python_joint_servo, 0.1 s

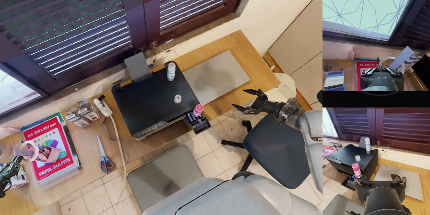R joints 42 -54 -65 124 55 -34 -52, 297 -452 286, 75 31 -59, 38 -92 0, 89. L joints 150 6 -98 -65 -89 18 45, 548 543 193, 72 -45 -52, -30 -89 35, 12. Camera 180 6 1140, 27 -14 -95, -47 -88 0
right.servo_j([0.739, -0.950, -1.135, 2.160, 0.952, -0.590, -0.902])
right.gripper.move(0.089)
left.servo_j([2.619, 0.101, -1.706, -1.139, -1.548, 0.306, 0.789])
left.gripper.move(0.012)

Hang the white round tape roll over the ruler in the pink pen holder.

left.servo_j([2.640, 0.119, -1.641, -1.115, -1.599, 0.264, 0.773])
left.gripper.move(0.000)
